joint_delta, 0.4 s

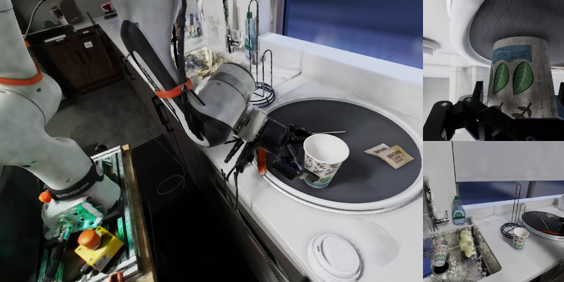R joints -17 21 -1 -131 -133 137 159, 569 -282 262, 55 -71 -44, 79 61 0, 84. Camera 264 -495 676, 19 71 -67, 90 -40 -16

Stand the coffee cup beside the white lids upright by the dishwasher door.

R480504515504494498498491
